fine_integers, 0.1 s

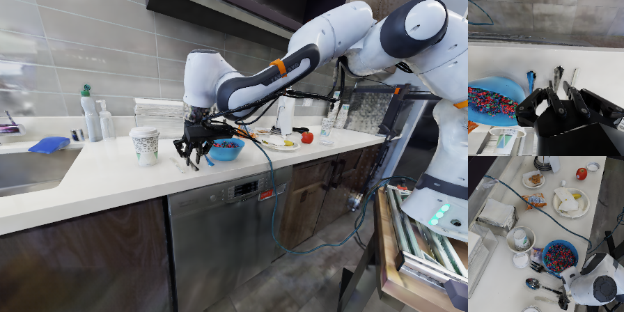R 690 405 21, 26 -9 -96, 31 95 0, 34. Camera 249 741 259, 57 -74 -36, -77 -63 8
68983,40545,2111,4438,28317,-678,3376

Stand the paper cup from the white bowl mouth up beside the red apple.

68820,40565,2758,4442,28327,-680,3311
